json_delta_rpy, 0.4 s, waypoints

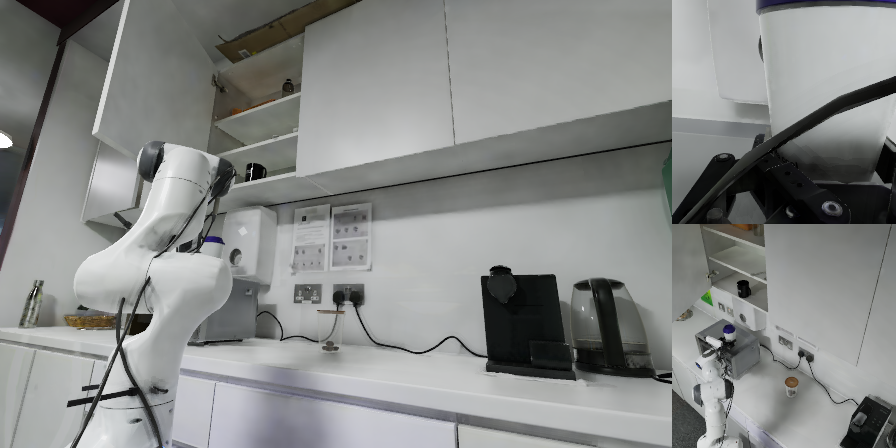R 562 546 304, 99 16 1, 16 -99 0, 72. Camera -357 -575 130, 83 48 26, 49 -87 3

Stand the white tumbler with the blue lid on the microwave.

{"arm": {"position": {"x": -1.6, "y": -2.7, "z": -1.3}, "rotation": {"roll": -0.1, "pitch": 0.2, "yaw": 0.5}, "grip": 0.37}}
